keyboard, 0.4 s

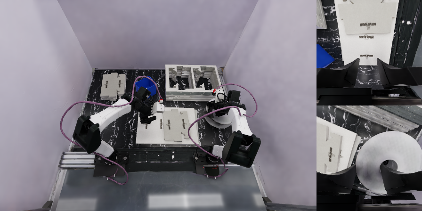R 376 841 464, -22 82 53, 93 3 35, 79. L -38 821 409, 56 83 1, 2 -1 -100, 60. Camera 956, 1 85 52, 100 -2 0

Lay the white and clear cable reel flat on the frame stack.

R> a9 r8 s2 x42
